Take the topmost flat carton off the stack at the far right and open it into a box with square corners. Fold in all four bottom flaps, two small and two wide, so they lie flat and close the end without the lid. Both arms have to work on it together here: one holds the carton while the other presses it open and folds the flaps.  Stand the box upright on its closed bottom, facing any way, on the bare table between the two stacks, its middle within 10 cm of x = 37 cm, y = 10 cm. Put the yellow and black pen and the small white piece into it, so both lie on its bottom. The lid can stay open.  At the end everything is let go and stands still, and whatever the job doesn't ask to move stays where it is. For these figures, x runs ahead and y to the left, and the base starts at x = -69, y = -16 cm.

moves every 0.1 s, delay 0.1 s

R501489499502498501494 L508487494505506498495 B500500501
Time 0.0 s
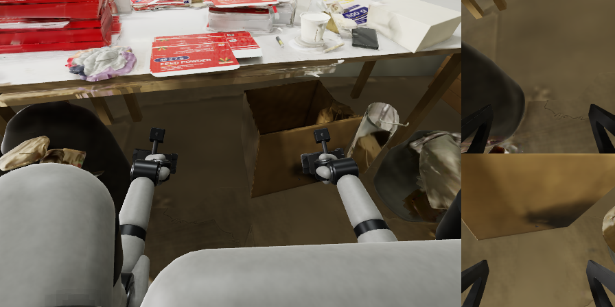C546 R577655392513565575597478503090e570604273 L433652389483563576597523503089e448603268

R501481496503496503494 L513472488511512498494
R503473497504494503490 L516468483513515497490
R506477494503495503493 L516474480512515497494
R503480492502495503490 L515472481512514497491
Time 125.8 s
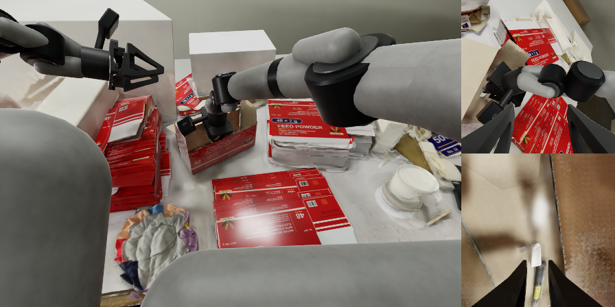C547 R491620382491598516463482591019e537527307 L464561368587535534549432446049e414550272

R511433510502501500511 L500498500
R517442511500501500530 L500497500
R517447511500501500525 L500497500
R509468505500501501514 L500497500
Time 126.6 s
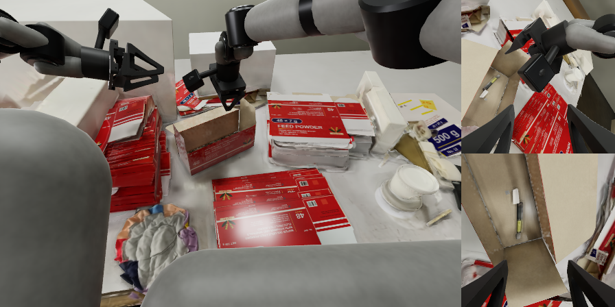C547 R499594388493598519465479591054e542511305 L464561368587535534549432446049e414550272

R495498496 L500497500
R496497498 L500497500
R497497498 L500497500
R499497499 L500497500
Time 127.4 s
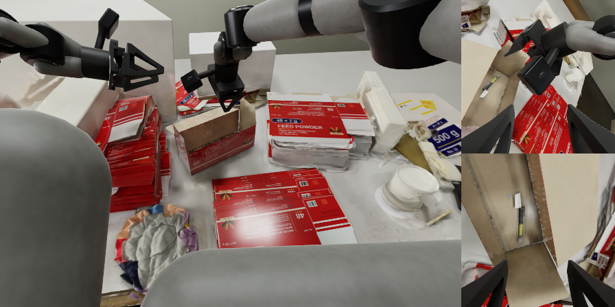C547 R498594387492598518465480591054e542511305 L464561368587535534549432446049e414550272

R500497500 L500497500
R500497500 L500497500
R500497500 L500498500
R500497500 L500498500
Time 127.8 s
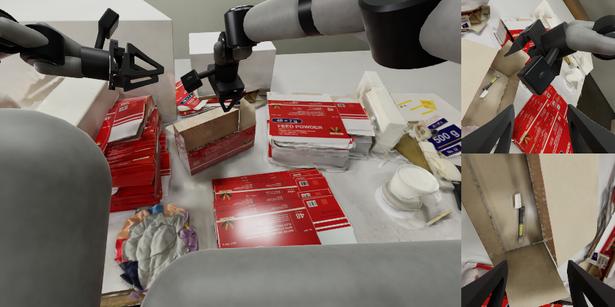C547 R498594387492598518465480591054e542511305 L464561368587535534549432446049e414550272

R500497500 L500497500
R500497500 L500497500
R500497500 L500497500
R500498500 L500497500
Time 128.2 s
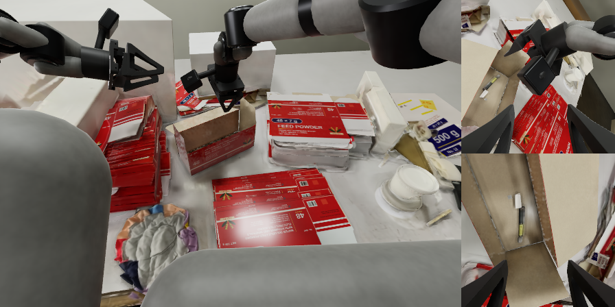C547 R498594387492598518465480591054e542511305 L464561368587535534549432446049e414550272

R500498500 L500497500
R500497500 L500498500
R500497500 L500498500
R500498500 L500497500
R500498500 L500497500
R500497500 L500497500
R500497500 L500497500
R500497500 L500498500
R500498500 L500498500
R500498500 L500497500
R500497500 L500497500
R500497500 L500497500
R500497500 L500497500
R501497501 L500497500
done
